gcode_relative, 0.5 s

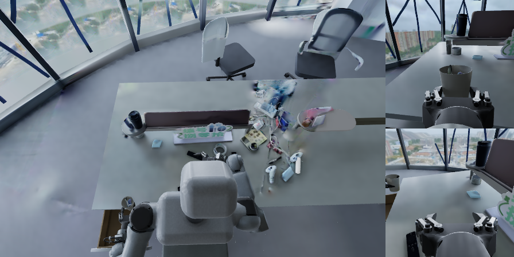R 372 -1 451, 21 84 -50, 97 -25 0, 89. L 115 432 348, 94 6 -33, 7 -100 2, 65. Camera -82 6 1701, 49 -1 -87, -2 -100 0

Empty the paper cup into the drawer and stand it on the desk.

T1 G91 G1 X0.0 Y0.0 Z0.0 A0.0 B0.0 C0.0 S89.0
T2 G91 G1 X-49.0 Y51.8 Z-10.5 A-0.1 B3.8 C7.8 S58.5
